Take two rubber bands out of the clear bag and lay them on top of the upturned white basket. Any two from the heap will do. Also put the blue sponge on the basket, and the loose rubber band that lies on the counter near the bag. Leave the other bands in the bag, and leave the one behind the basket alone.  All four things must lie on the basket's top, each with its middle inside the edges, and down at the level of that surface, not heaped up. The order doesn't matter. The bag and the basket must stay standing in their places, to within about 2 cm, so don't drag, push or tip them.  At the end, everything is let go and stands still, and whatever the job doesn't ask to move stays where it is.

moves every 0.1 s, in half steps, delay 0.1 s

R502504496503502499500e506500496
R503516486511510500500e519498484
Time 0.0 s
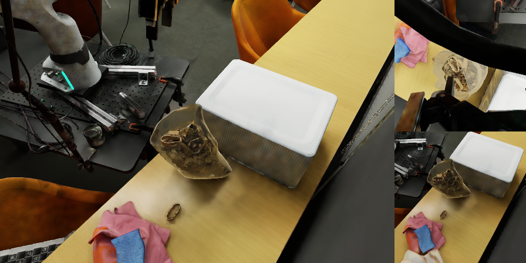C552 R479574373486597480521523595087e382490439

R507532468522524498500e542498465
R511552446534538497500e571500443
R516570418543554496500e602504421
R519584391546566497500e628514403
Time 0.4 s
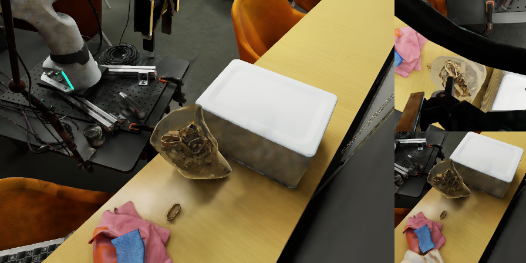C552 R478579369486599492532512594087e386490435

R519596365546576499500e650528393
R512600339540584501500e665544388
R501600312532590502500e674564387
R488592292519590506500e675582395
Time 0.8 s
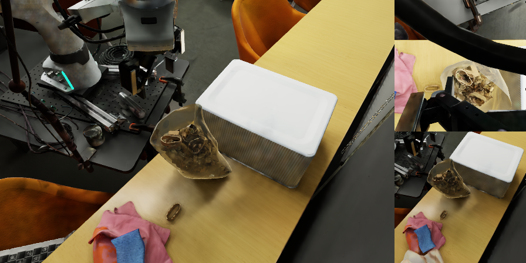C552 R477593350493598520565490575087e403493421

R478574279505586509500e672598406
R475552276494580510500e667610419
R479528282482568512500e655620432
R487504296474556515500e642624444
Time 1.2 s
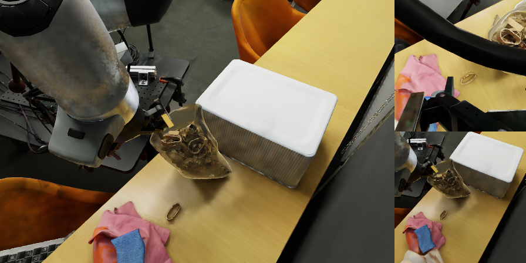C552 R470605319505597525591485539087e423504408

R498486315469544518500e626624457
R512474345467532517500e609618467
R523470375470522516500e590606476
R527474407474514515500e570590483
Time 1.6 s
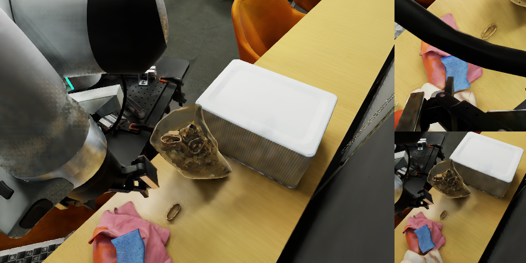C552 R467603292506599510598492518087e439518402

R525480439482508512500e549568486
R518490466489504511500e530546491
R511494483495504507500
R507494492
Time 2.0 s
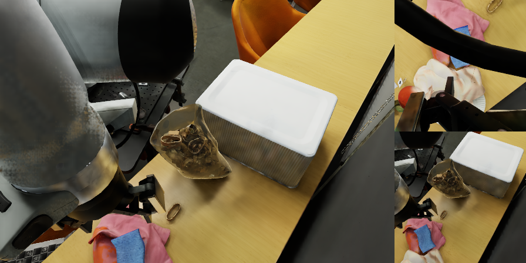C552 R470601283501600500599499516087e446526401

R505492498
R506492500
R508492501
R508494501
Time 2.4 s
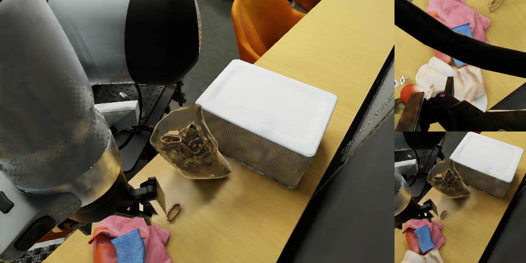C552 R470600282500600499599500515087e447528401

R504498500
hold
hold
hold
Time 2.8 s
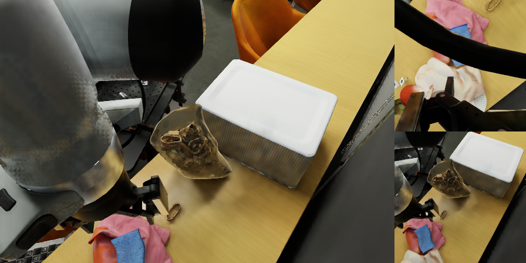C552 R471600282500600499599500514087e447528400

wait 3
R498526499
R496552500
R489600500
R485642500
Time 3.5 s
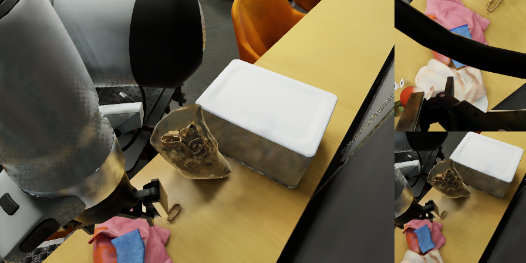C552 R470603283500600500599500513087e448530400

R480668496
R476676496
R477646497497494501500
R482612497496494500500
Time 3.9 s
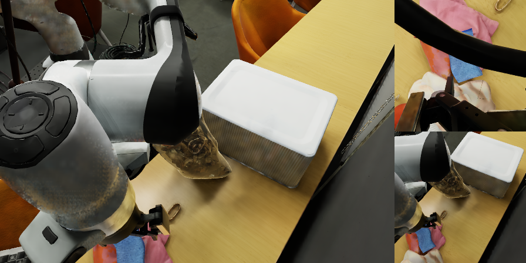C552 R469626283500600502599500511087e451536399

R488562497496494498500
R497526497495494496500
R499504497495494496500
R501498498495494496500
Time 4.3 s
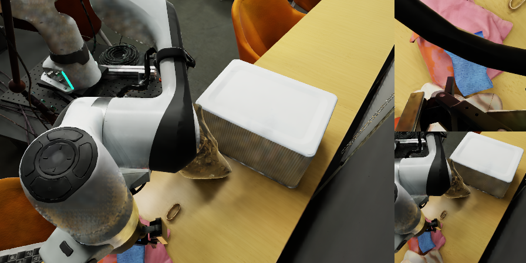C552 R467637283498600502599502511087e453542397

R500498500497494497500
R500498500497494497500
R501498503497496497500
R500498506
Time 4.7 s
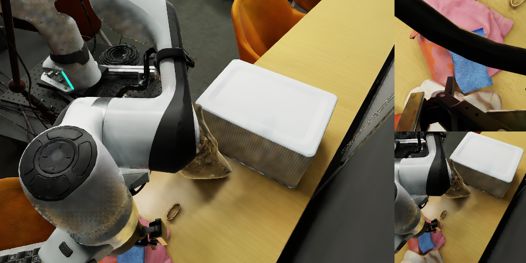C552 R466637282498600500599502513087e453542397

R503498510
R503496510
R503496508
R502496505
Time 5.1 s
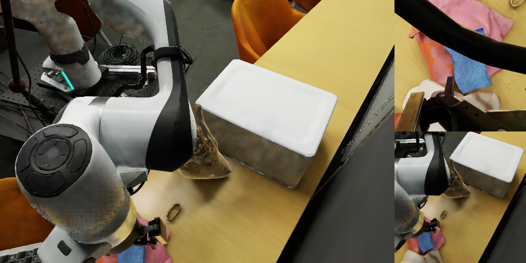C552 R467637282500600500599500514087e453540398

hold
hold
R494502498
R494502498
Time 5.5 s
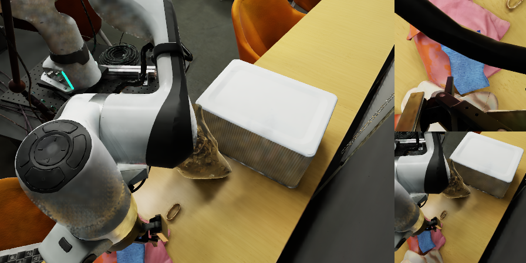C552 R467636283501600500599499514087e453540398

R495502496
R497502497
R497500497
R487512488
R478524480
R474554474
R472582473
R479590476
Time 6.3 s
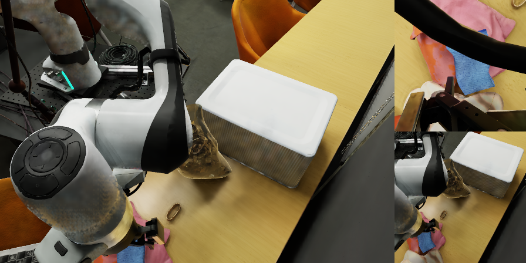C552 R465639282500600500599500513087e453540397

R491588481
R501576483
R507566483
R509546482
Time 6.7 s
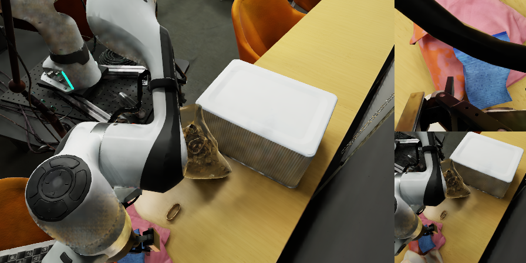C552 R462650281499600500599501513087e453545394

R508530481
R506518481
R506512481
R505510483
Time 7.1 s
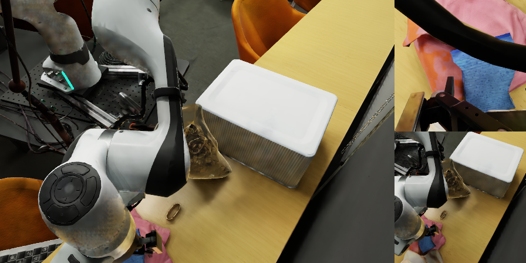C552 R462654281499600500599501514087e453547393

R502512486
R499510491
R502508496
R502504501502498501460
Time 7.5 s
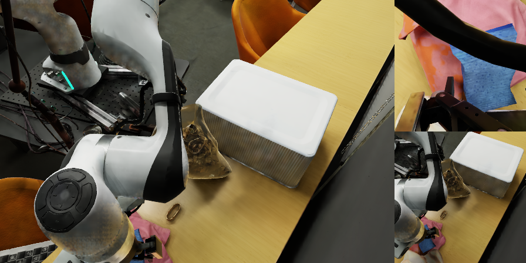C552 R463655279500600499599500513087e453549392

R503500503502498501460
R500496504503500499460
R498494506503500499460
R498494506503500499460
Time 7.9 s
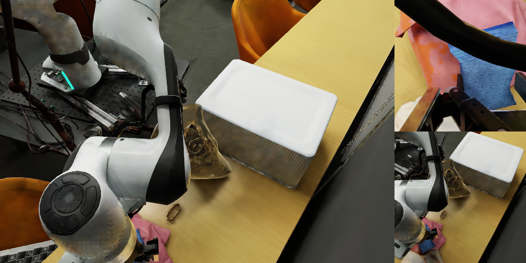C552 R463656279500600499599501514061e453550392

R498496506503500499460
R498496504501500498460
R498496504500500500460
R498496504500500500460
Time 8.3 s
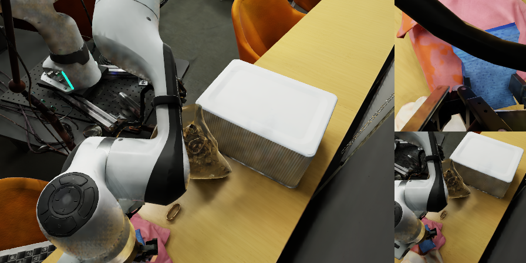C552 R463656279500600500599500514051e453550392

R500496504
R500498504
R500498504
R500498504
R500498504
R500498504
R500498504
R500478504
R498456504
R504444506
R508438507500498500490
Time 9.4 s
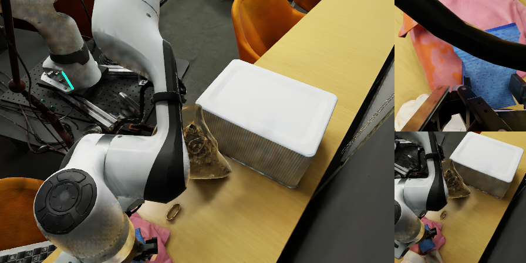C552 R463653279500600500599500514051e453549392

R531438524498494499490
R552440536498488499490
R585432556496482500490
R610424569494478500490
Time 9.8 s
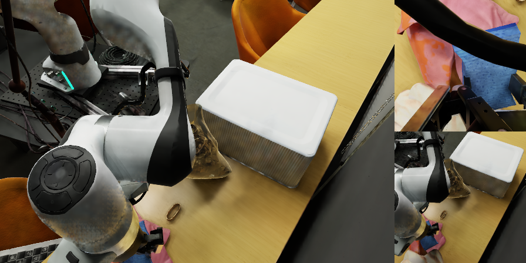C552 R469644281502600499598498518051e454544397

R625420579492476499490
R629418581493476497490
R626420582491476496490
R623422579491476496490
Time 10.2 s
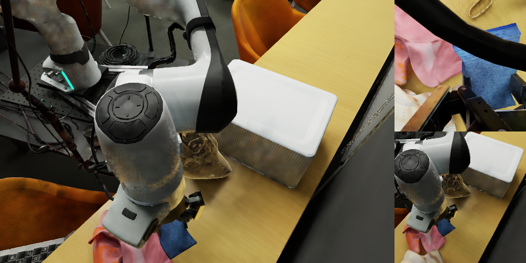C552 R489632293505600496595496531050e457537408

R623426581491478496490
R624428581491478496490
R624436588491478496490
R624440594489480495490
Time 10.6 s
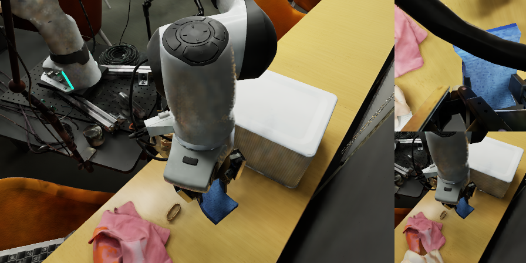C552 R510622307509599494589494544050e457532419

R620452603489480495490
R618460609487480495490
R610474616488480493490
R603482622488482493490
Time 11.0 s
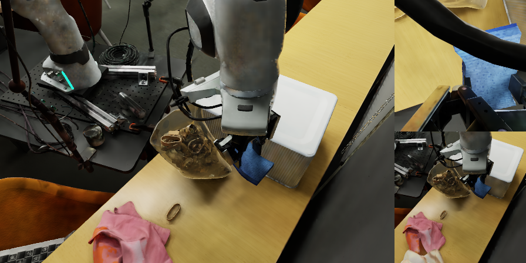C552 R529615325514599494582492556050e457528429

R599490627488482493490
R600494630489482491490
R602498630489480491490
R605502629491480490490
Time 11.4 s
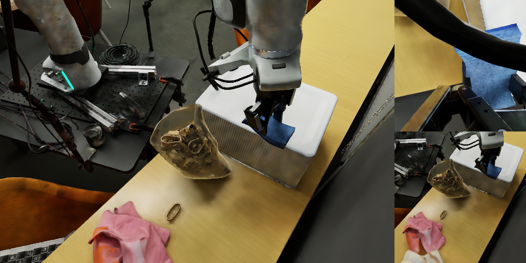C552 R544614346518598492574492567050e457527441

R609512625492482488490
R611520619493482486490
R599532597495484487490
R589542573495488487490
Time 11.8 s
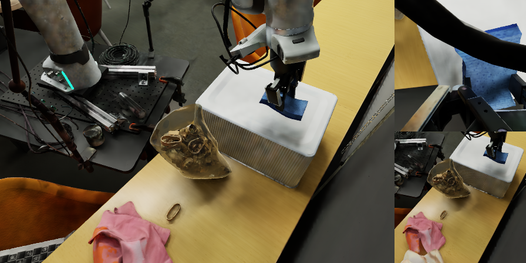C552 R558617367523597493564491576050e456527449

R565550535495492491490
R547556506492494493490
R533556488492496494490
R528552479493498495490
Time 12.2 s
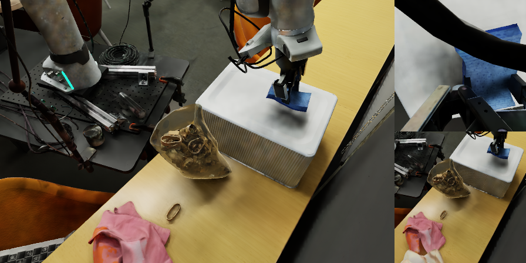C552 R565624377526596494560488579050e457530451

R524536478493500495490
R524522478493500495490
R525510480493500495490
R527506483493500495490
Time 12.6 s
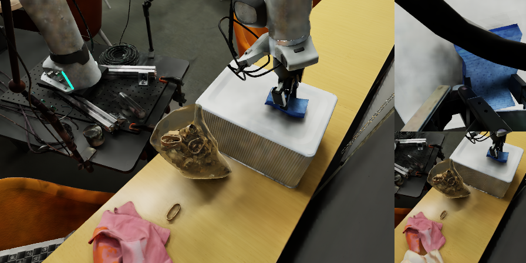C552 R565628376526596494560489580050e459532451

R527506483495500496490
R527506483495500496490
R521508485495500496525
R515508489497500497525
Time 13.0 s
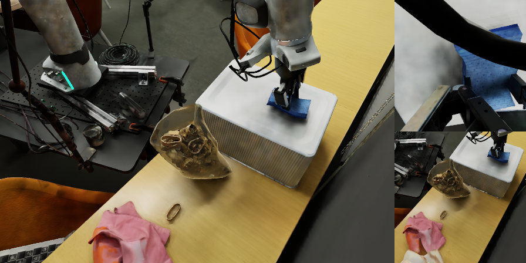C552 R567628376527596493559489580050e459533451

R509508493498500499525
R505502498498500499519
R502498501500500500510
R499496502
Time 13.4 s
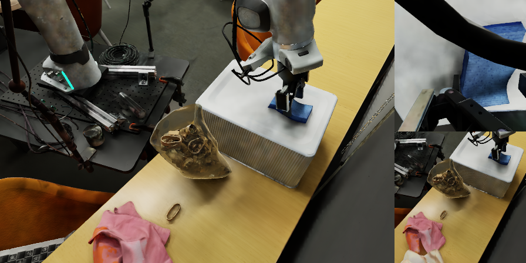C552 R569630374528596492559490580074e460535450

R497496503
R495498502
R495498502
R495498502
R495498502
R495498502
R495498502
R497498503
R497498503
R497476503
R497454503
R489436495501492503500
R481426488501486503500
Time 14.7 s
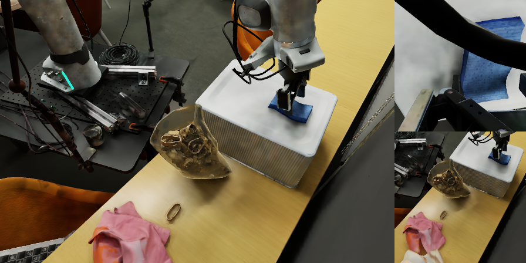C552 R569627373529595491559489580075e460534450

R460430460500474506500
R440438434499466508500
R417456403501456509471
R400472381501450509471
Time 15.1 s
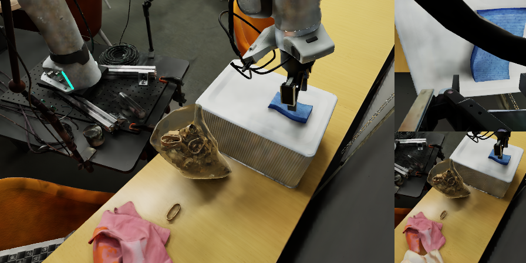C552 R565617367529596494551491586074e458529446

R391490371501448509473
R390502373501446509483
R393516381498444510493
R396524384498442510500
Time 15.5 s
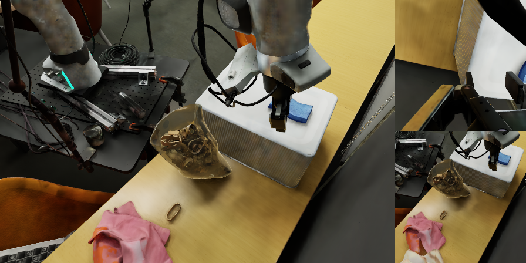C552 R549615345526597500530492595045e456525434

R399532387496442509500
R401538388497444507500
R398546389497444507500
R397554388494444508500
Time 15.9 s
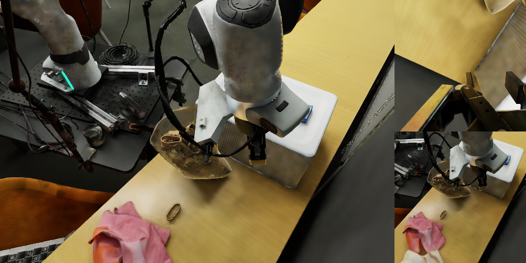C552 R532620327523597505504494600045e454526421

R391564392494444510500
R389576396492444510500
R382588413492444510500
R379596427492444510500
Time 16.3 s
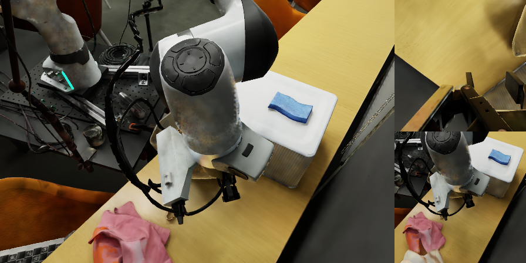C552 R514628311520598508478496598045e452528409

R380598455492446510500
R383596480492450510500
R396588511490454509500
R408578534491458507500
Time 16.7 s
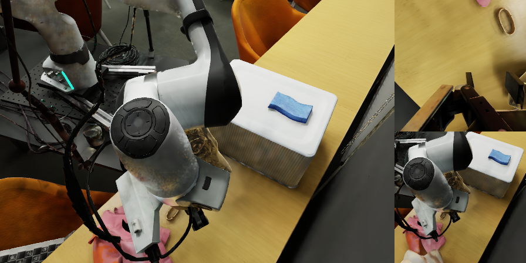C552 R496641304516598511455498589045e451531403

R431558543491466505500
R449538546492474503500
R471514534495484502500
R486500523496490500500
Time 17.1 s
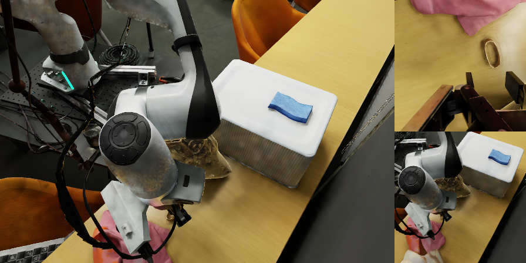C552 R486651309511599510441498581045e451531404

R493492512496494498500
R494492504
R493494501
R493496501
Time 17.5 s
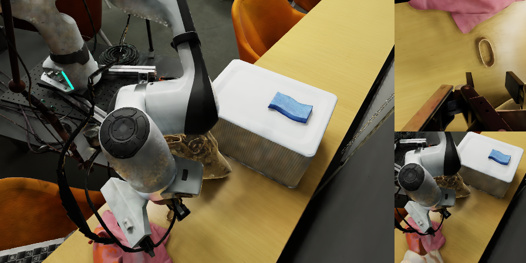C552 R486651311511599510439499579045e451529406

R495498502
R495498502
hold
hold
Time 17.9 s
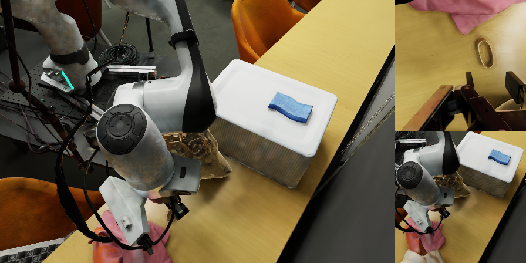C552 R485651311512599509439500579045e450528406

hold
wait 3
R491514501499504502500
R484528502499506502500
R484556507500508500500
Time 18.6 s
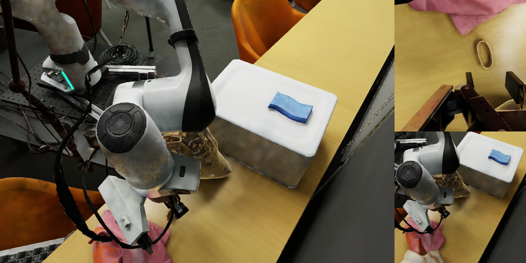C552 R484651311511599509439500579045e450528406

R489580506500510500500
R498586504501508498500
R502584496500506500500
R505576489
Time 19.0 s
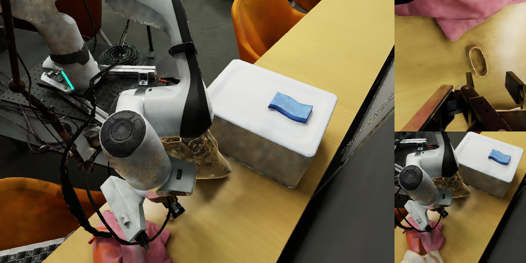C552 R482659314511599509441499581045e451529405

R508568486
R510550480
R511534479
R509522478
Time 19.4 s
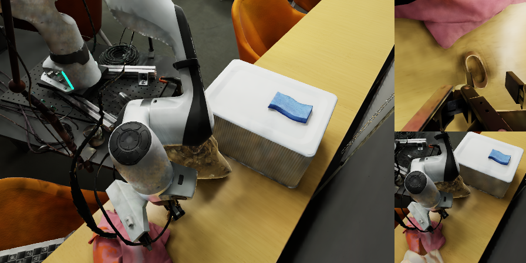C552 R482667316510599509441498581045e453533404

R509516478
R509516478
R508516480
R505516483
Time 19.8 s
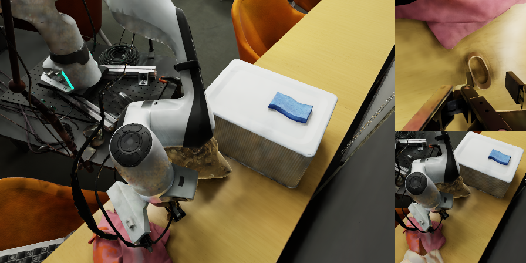C552 R483667315510599509442499581045e453534404

R503514488
R502510496500500500460
R504504502500500500460
R503500503501500498460
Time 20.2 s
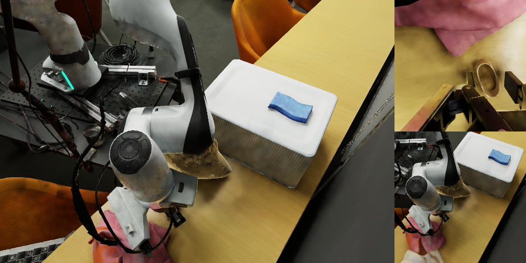C552 R483669312511599508442500582038e454537403

R502496505501500498467
R500494504503500499476
R500496506503500499479
R500496506503500499479
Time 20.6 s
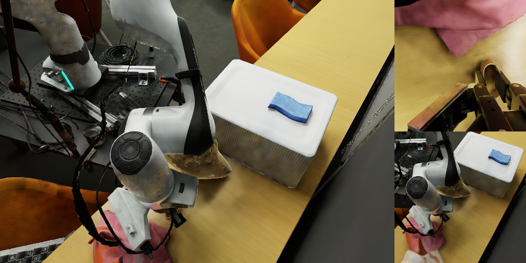C552 R483670312511599508442500581021e454537402

R500496506502500501479
R500496506
R500496506
R500496506
R498496506
R498496504
R498496504
R498496504
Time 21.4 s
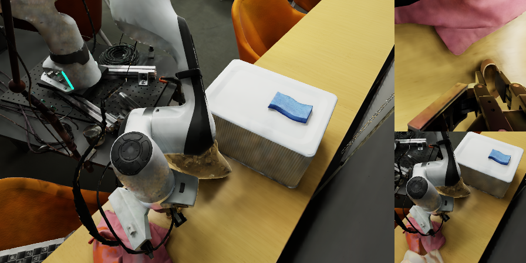C552 R483670313511599509442500581021e454537402

R497496501
R498496499
R498496499
R496498498
R496498498
R496498498
hold
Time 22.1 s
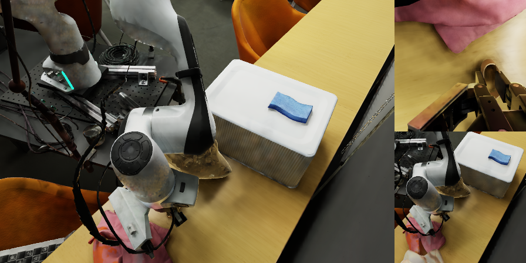C552 R484669313511599509442499581020e454537402

hold
hold
hold
hold
